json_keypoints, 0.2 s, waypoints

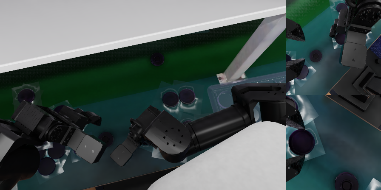R 271 30 16, 1 1 -100, 82 57 1, 61. L 301 182 179, 0 -26 -97, -70 69 -18, 40. Camera 158 66 888, 29 -7 -95, -23 -97 0
{"right": {"points": [270.5, 28.9, 135.8, 238.3, 6.7, 15.4, 304.4, 52.7, 16.2]}, "left": {"points": [300.7, 213.1, 295.2, 279.5, 202.7, 173.8, 322.0, 161.1, 184.9]}}

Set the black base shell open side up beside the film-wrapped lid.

{"right": {"points": [269.2, 27.2, 129.0, 239.1, 7.8, 9.0, 298.1, 48.6, 9.0]}, "left": {"points": [301.5, 212.7, 295.2, 281.0, 201.5, 173.9, 322.3, 161.2, 184.9]}}
